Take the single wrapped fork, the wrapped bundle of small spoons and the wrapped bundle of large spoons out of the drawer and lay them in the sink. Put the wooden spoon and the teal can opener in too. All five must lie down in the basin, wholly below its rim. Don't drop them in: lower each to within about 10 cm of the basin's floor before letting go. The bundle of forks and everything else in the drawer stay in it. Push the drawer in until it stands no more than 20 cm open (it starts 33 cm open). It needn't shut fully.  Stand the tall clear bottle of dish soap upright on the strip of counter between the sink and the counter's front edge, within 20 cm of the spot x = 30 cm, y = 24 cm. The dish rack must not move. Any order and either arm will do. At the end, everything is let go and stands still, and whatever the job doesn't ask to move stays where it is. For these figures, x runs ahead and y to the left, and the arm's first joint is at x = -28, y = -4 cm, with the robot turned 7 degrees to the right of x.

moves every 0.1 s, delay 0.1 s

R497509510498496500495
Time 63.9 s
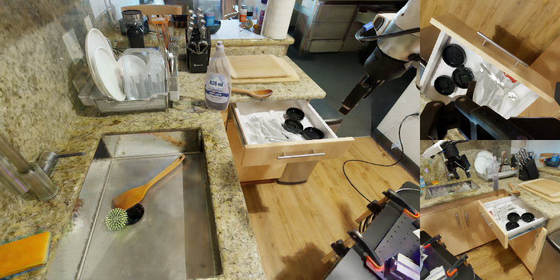C543 R598578369504596528423521440089e672480267

R493519519497492499495
R490527529495488499492
R488532536495486499500
R486533541494485499491
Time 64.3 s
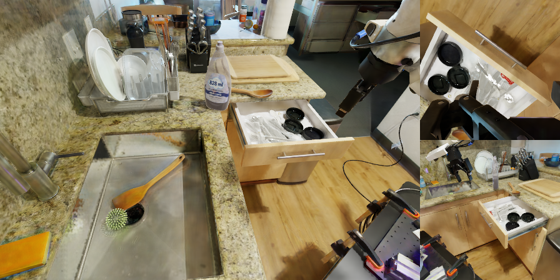C543 R597584372503597525428519433080e669478273

R485532544494485499495
R484531544495484498491
R483531544495484499495
R482532543495484499491
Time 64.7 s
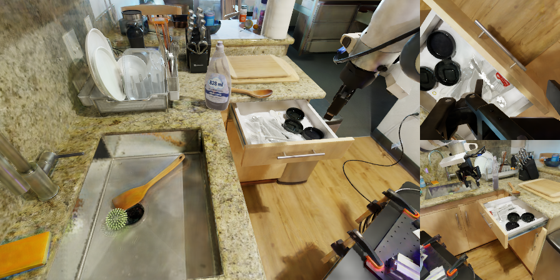C543 R594594382501598520439516423070e661477287

R482532543494485499495
R481532542494485500491
R481532543494485500495
R481532543494485500492
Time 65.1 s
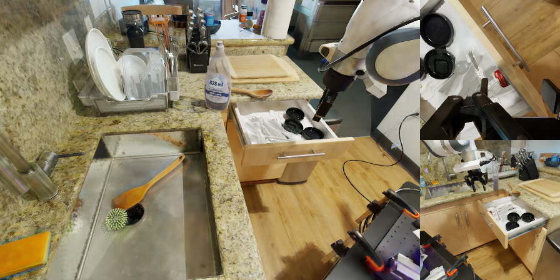C543 R591603391501599514451512414060e652479301

R482532543495485500495
R482532544495485501491
R482533544495485501495
R483534543495485501492
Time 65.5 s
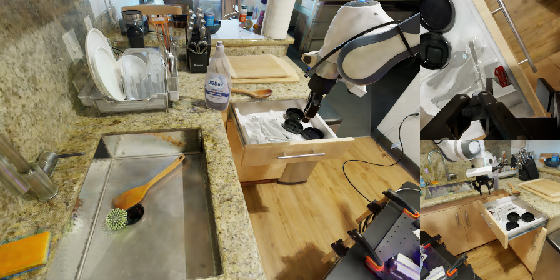C543 R587612400500600508464508407051e644483314

R483535543494484500495
R484536540494484500490
R484538537493484500494
R485539532494488500495
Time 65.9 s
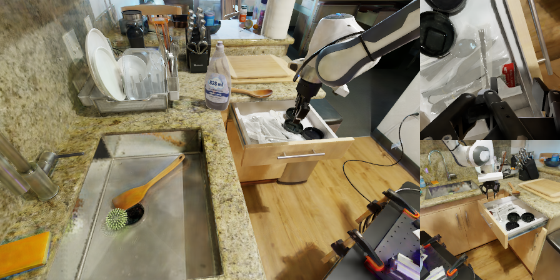C543 R585623410500600504478504402041e638490326

R485540529495492501500
R487539525497496501500
R488535521498498501500
R489529518
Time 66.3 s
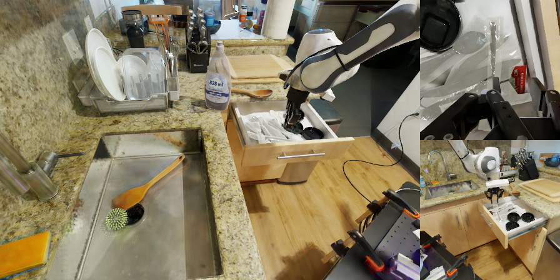C543 R583635416502600500484500401041e633498335

R490518516
R491514514500498503500
R492512513501498503500
R493511512501499503500
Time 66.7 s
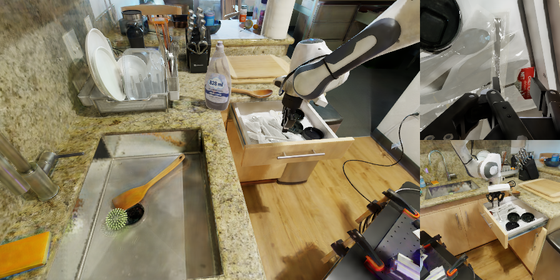C543 R582641418502600499484500401041e631503339

R494511511
R494511511
R494510511
R494510510
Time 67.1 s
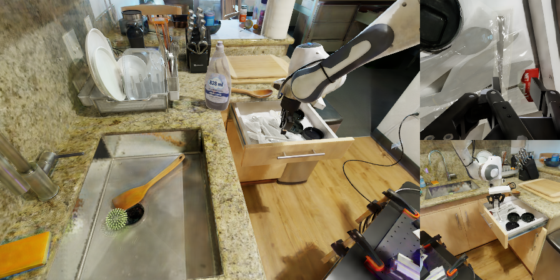C543 R581644419502600499484500401041e630505341

R494508510
R494506509
R494503509
R495500509
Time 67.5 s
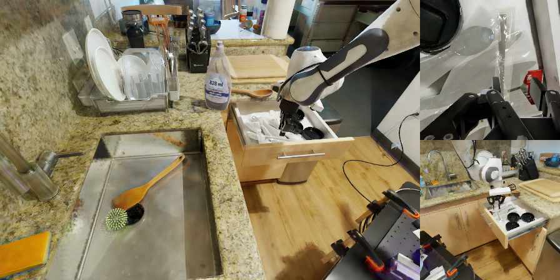C543 R581646419502600499484499401041e630507342

R495499508
R495499508
R495499508
R496500506
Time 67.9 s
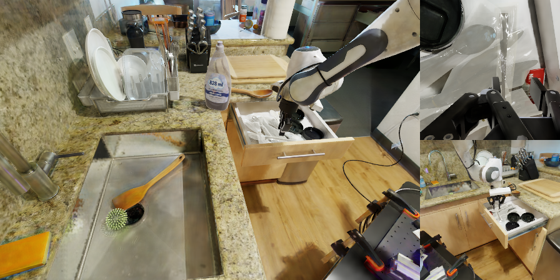C543 R581646420501600500484500401041e630507342

R497500504
R498501502
hold
hold
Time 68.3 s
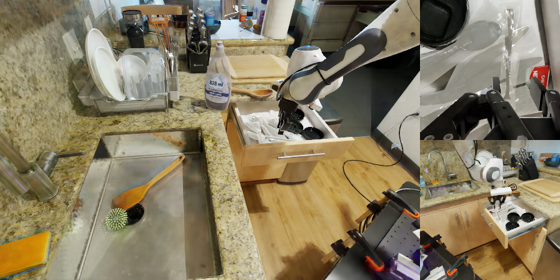C543 R580646421500600500485500401041e630508343

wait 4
R501513500500499500500
R501527501500498500500
R501536501
R501540502
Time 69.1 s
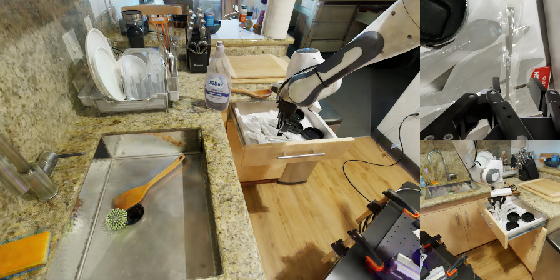C543 R580651421499600500486500401041e629510344

R500533503
R500524504
R499512504500499499460
R499504504501499499460
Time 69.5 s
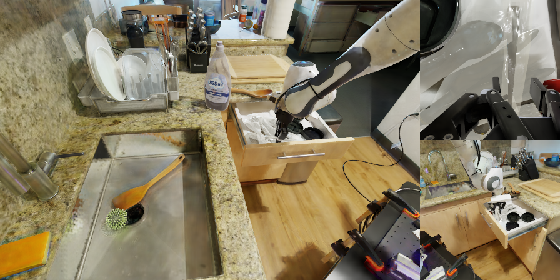C543 R580659421499600500486500401038e628515347

R501504501500499499463
R502505499500499499474
R502505498500499499484
R502505498500500499484
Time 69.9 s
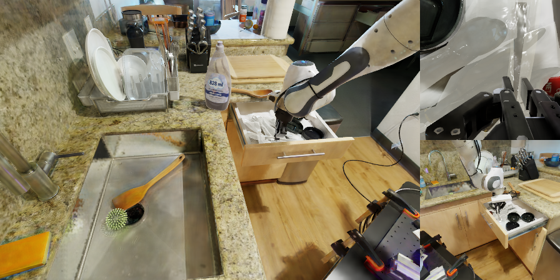C543 R580659422499600500486500401017e628515348

R502505498500500499484
R502505498
R502505498
R502505498
R502505498
R502492498
R502480498
R502468498
R502455498
R503456497
R504462495
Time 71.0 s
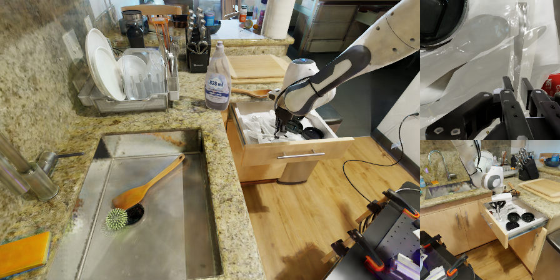C543 R579655423498600501487501401017e628514347

R506472493
R507480491
R507483491
R507483492
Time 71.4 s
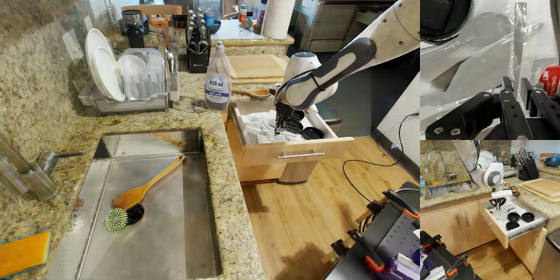C543 R579652423499600501487501401017e629511345

R505483494
R504485496
R502491497
R501497498
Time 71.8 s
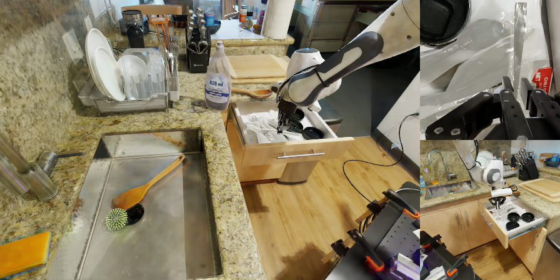C543 R580647422499600500487500401017e630509344

R500502499
R499504501
R498504502
R498503503
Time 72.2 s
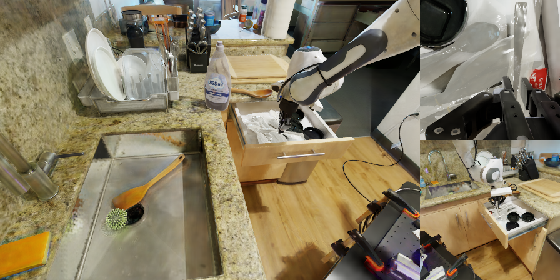C543 R581647421500600500486500401017e630507343

R497503503
R498503503
R498503503
R498503504
R498503504
R498502504
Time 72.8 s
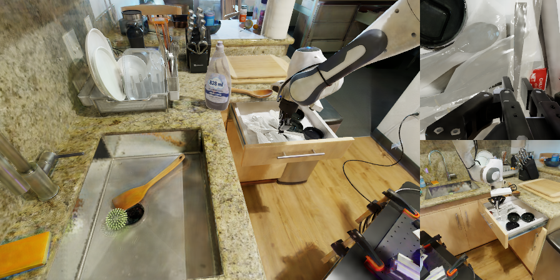C543 R581647421500600500486500401017e630508343

R498502504
R498501503
R498501503
R499500502
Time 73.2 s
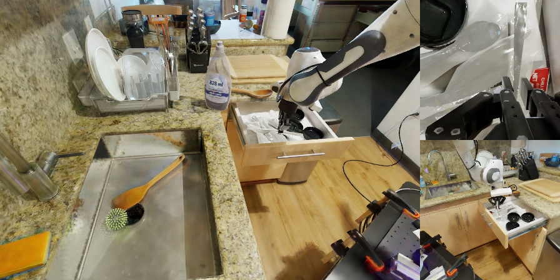C543 R580648421500600500486500401017e630508344

hold
hold
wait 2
R494477495
R487454490
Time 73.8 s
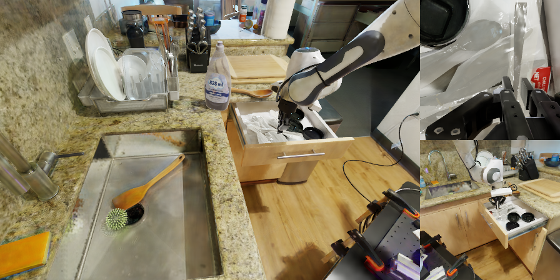C543 R580647422499600500486500401017e630507343

R480433484
R478418476
R487434477
R484446471498499498490
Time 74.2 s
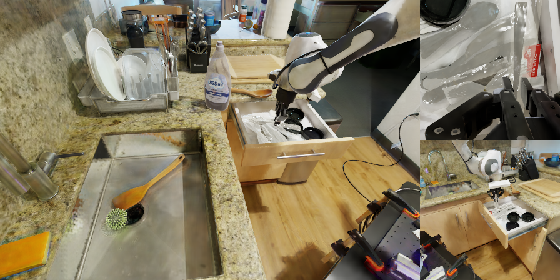C543 R572630420497600502486502401017e631502338

R481459466498499498490
R476472461497498498490
R472479458497497498490
R470486458498497498490
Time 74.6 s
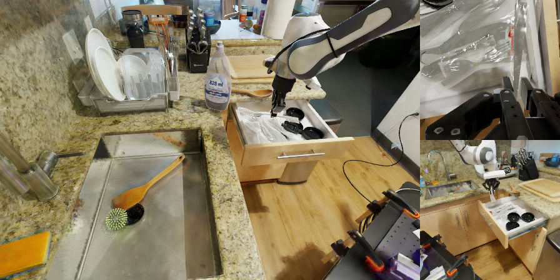C543 R563620414497600502488501401017e631497332

R470490459498497498490
R471493461498497498490
R471493462498497498490
R470493463498498498490
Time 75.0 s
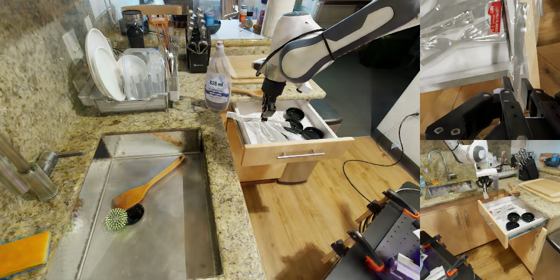C543 R550619402496600501492501400017e628497329

R469493464499498498490
R467494465499497498490
R467495466499497499490
R466496467498497499490
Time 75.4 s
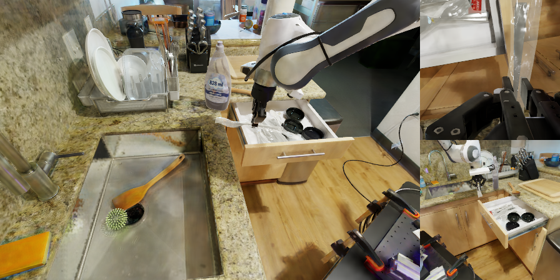C543 R540618394495600502494501400017e625497327

R465498469498497498490
R464499470499497498490
R463500470499497498490
R463501469499497498490
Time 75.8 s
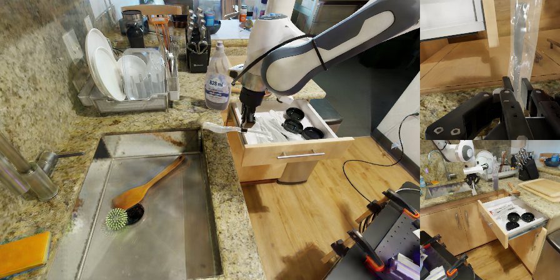C543 R528617385493600501498501400017e621498325

R463501469498498498490
R463500469498498498490
R463500470498497498490
R463500470499497498490
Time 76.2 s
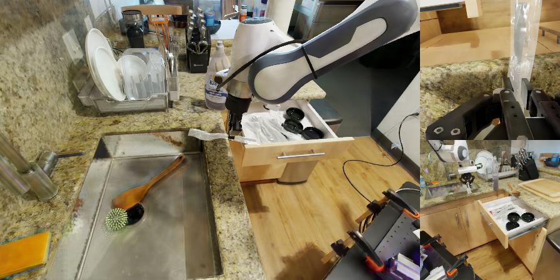C543 R517617376492600501500501400017e617501324

R462500470499497498490
R462501470499497498490
R462501470499497498490
R462501470499497498490
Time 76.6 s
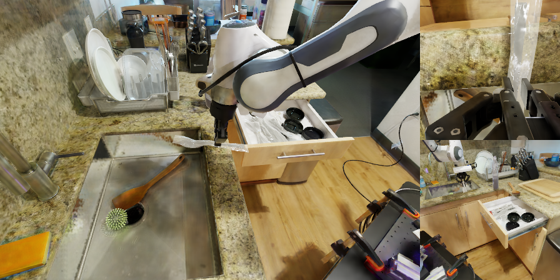C543 R505617367491600501503501400017e611505322

R461500470499497498490
R461500470499497498490
R461500470499497498490
R460501470499497498490
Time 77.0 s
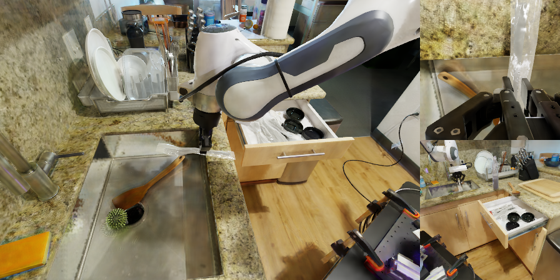C543 R493617359490600500506501400017e606510321

R460501470499497498490
R460503470499497498490
R460504470499497498490
R461512472500497498490
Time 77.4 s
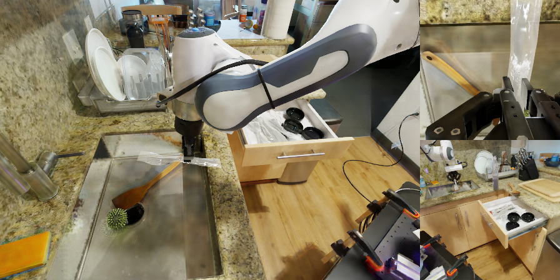C543 R482617350489599499509500400017e599517318

R463520473500496498490
R471532478500497498490
R479541483
R489547490
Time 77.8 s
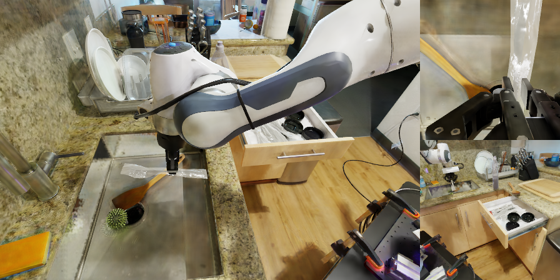C543 R473624343489599499512500401017e593527317

R494548496
R496547499
R497547499
R498547499
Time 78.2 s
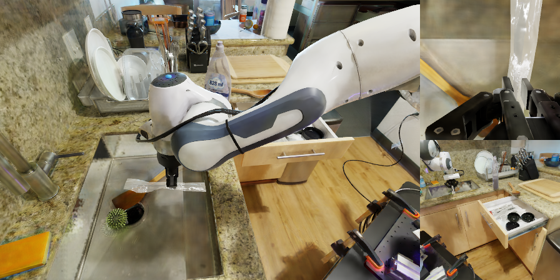C543 R473639342491600498512499401017e590536317

R498545499
R498532500
R497528500
R496524500
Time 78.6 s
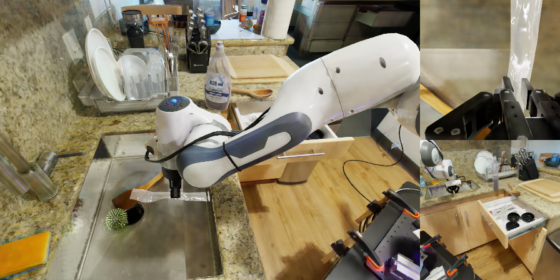C543 R474652342491600497512498401017e588542318

R496522499
R496518499
R495516499
R495513499
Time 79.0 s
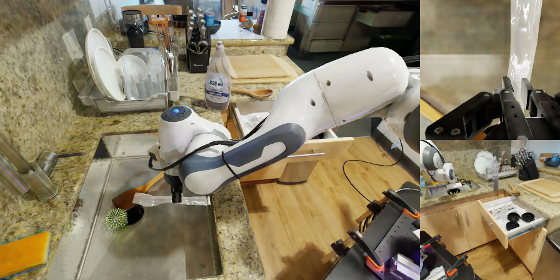C543 R475658342491600497512498401017e588546318

R495512499
R495511499
R495511499
R495510499
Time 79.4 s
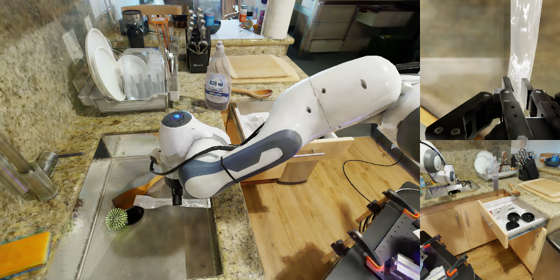C543 R475661342491600497511498401017e587549318

R496510498
R496508498
R496505498502499500515
R496502499502499500515
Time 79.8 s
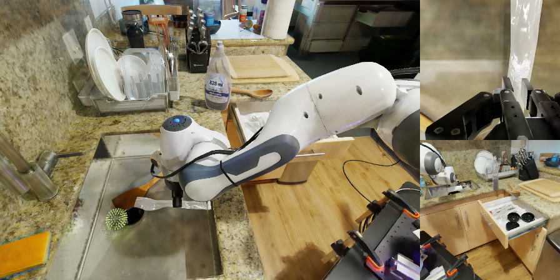C543 R475664342491600497511498401017e587551318

R496500499502499500515
R496500499502499500507
R497501498
R498501498
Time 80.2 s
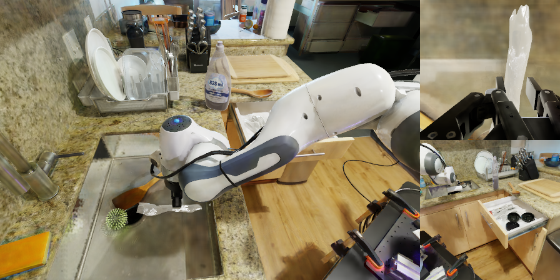C543 R474664342491600498512499401032e587552317

R499501498
hold
hold
hold
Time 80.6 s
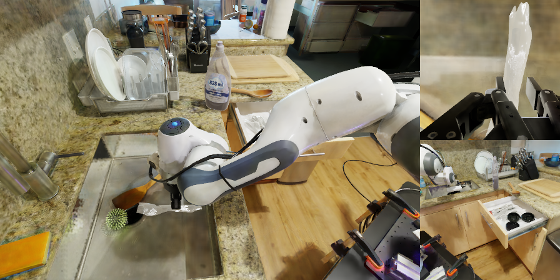C543 R473664342491600500513501401032e586552316

hold
hold
hold
hold
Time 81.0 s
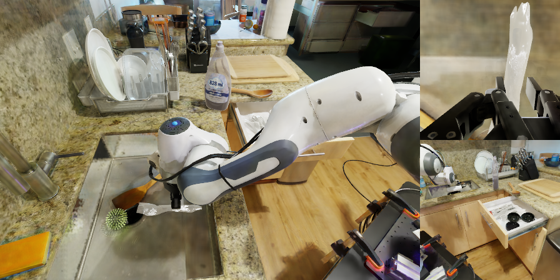C543 R473664342491600499512500401032e586552316

hold
R501476499
R502451499
R503428499
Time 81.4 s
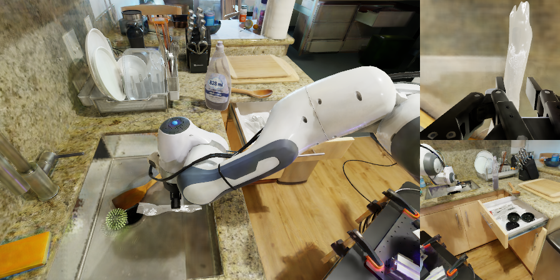C543 R472661342490599499512501401032e587549316

R508413498
R516408497499499497500
R522409496498499496500
R534424504498502495500
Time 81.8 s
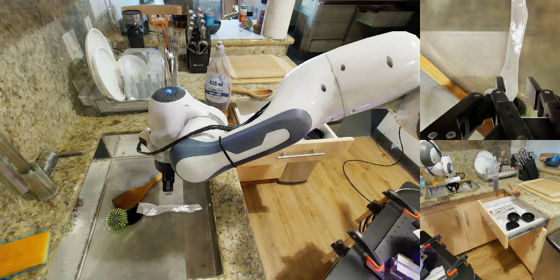C543 R469636344487599500511502401032e589538316

R543438512498505495500
R551462520498508495500
R555479524498511495500
R557492525498512495500
